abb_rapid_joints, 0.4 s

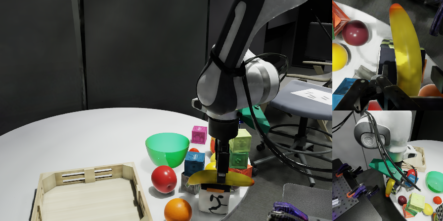R joints -1 11 -25 -153 15 163 -54, 358 -206 111, 0 0 -100, -25 97 0, 66. Camera 234 547 570, 32 -88 -35, -94 -34 0
MoveAbsJ [-1.5,11.4,-25.0,-152.9,15.2,162.5,-54.1], vmax, fine, tool0;
g_MoveTo 65.9;

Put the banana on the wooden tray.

MoveAbsJ [-3.0,13.0,-23.1,-152.5,17.9,163.4,-56.3], vmax, fine, tool0;
g_MoveTo 66.2;
